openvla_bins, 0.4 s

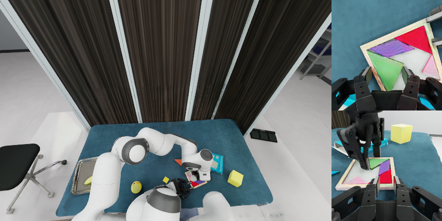R 169 521 972, 88 1 47, 34 68 -65, 26. L 250 469 1025, 7 68 73, -100 3 7, 55. Camera 1090, -1 -69 -72

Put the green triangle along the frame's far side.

128 128 128 128 128 128 78 130 126 125 136 111 144 164
